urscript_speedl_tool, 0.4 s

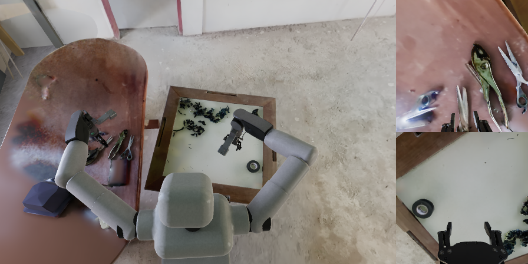R 195 1151 542, 0 100 0, -79 0 61, 69. L -543 1171 558, 0 100 0, 79 0 -61, 40. Camera 1314, 0 88 48, 100 0 0

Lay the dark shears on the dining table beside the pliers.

speedl(in_tool([0.000, 0.000, 0.000, 0.00, 0.00, 0.00]), a=5) # right
rq_move(1) # right
speedl(in_tool([0.009, 0.126, -0.150, 0.01, -0.02, 0.01]), a=5) # left
rq_move(8) # left
